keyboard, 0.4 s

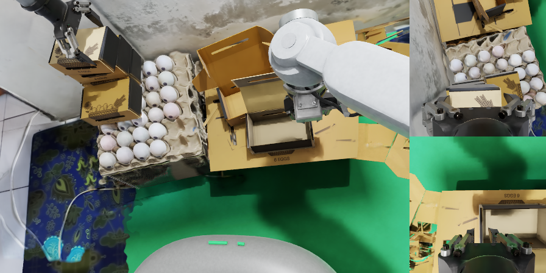R -6 760 308, -1 100 4, -100 0 -2, 25. L -460 596 493, 12 99 -2, -13 0 -99, 96. Camera 1006, -30 89 35, 95 32 0

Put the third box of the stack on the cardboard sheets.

R> f18 x11 L> a5 f9 w1 k1 l5
